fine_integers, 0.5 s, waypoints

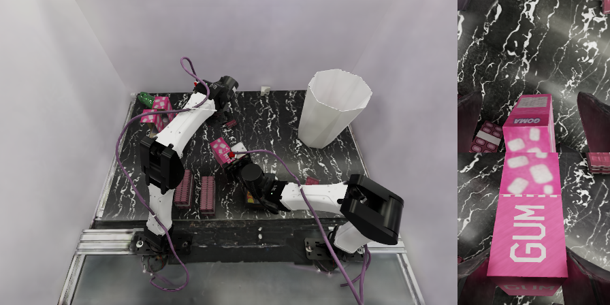R 277 65 139, 80 54 -26, 58 -81 7, 54. L 417 147 186, 45 30 -84, 47 -88 -6, 92. Camera -103 45 850, 51 4 -86, 3 -100 -2
27708,6482,13881,-21456,-7462,-16776,5376,41706,14663,18623,-27642,-6701,-7757,9207

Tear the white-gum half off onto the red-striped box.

28487,7108,17281,-21038,-6097,-17661,1300,38948,13369,18623,-27415,-7205,-8540,9260
